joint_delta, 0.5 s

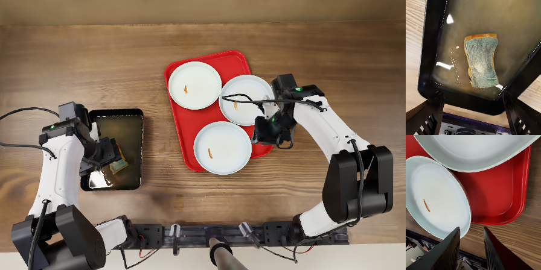R joints 9 100 67 -62 -20 9, 270 -144 74, -15 32 -93, -2 -95 -32, 32. L joints 17 82 53 -63 0 -6, 211 313 89, -1 -1 -100, 42 -91 0, 76. Camera 32 30 894, 30 -1 -95, -2 -100 0

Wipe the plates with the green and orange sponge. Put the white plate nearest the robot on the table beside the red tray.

R528526452575493533499 L463595448649500397499
